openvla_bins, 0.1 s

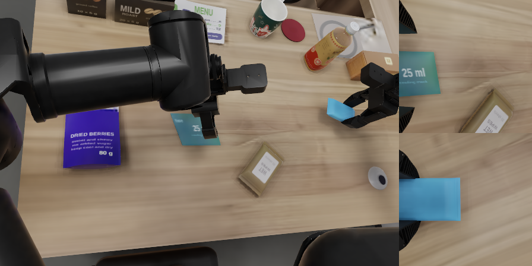R 440 -55 904, -40 29 87, 25 -88 41, 52. L 29 -42 737, 16 29 94, 5 95 -30, 94. Camera 724, 29 -32 -90

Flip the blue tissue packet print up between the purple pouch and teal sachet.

113 124 114 135 111 132 105 129 121 117 130 141 128 255
